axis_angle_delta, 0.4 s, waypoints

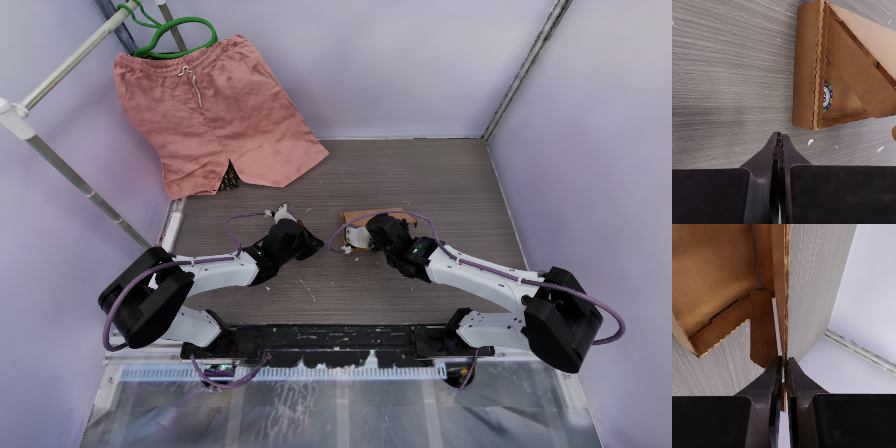R 295 -165 135, 79 5 -61, 61 5 79, 1. L 273 49 65, 68 -44 -59, 10 -74 67, 0. Camera -116 -7 855, 49 1 -87, -1 -100 -1

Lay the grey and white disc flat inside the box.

right position: -1.9 -0.1 -3.5; rotation: 0.80 -0.28 -0.54 1.7; gripper: 0.0
left position: 0.0 -0.1 0.6; rotation: -0.54 -0.31 -0.78 3.9
